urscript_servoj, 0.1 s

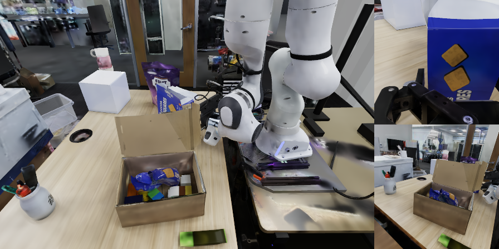R joints 11 11 4 -170 -122 102 2, 380 -110 61, 71 -67 -23, -69 -73 1, 88. Camera 370 591 537, 0 -80 -60, -100 0 0
servoj([0.1913, 0.1984, 0.0767, -2.9648, -2.1355, 1.7761, 0.0386])
rq_move(0)

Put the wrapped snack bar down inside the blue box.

servoj([0.1961, 0.2035, 0.0807, -2.9594, -2.1230, 1.7607, 0.0439])
